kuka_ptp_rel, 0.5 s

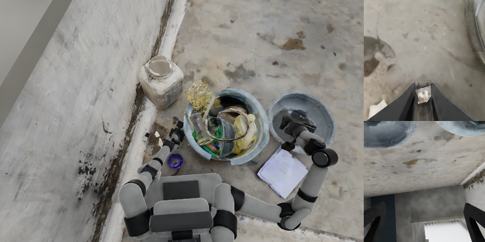R joints 39 78 94 -103 -49 -76 -38, 364 -540 523, 73 -23 -64, 40 91 13, 89. L joints -14 -5 -32 -43 7 11 -3, 523 -25 17, 60 -37 -70, -51 -86 1, 18. Camera 61 -8 1404, 36 -2 -93, -7 -100 -1

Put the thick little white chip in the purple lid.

R: GRIP(89.7)
L: PTP_REL {A1 -0.04, A2 7.20, A3 -7.24, A4 -11.86, A5 9.02, A6 5.21, A7 4.35}
L: GRIP(15.3)
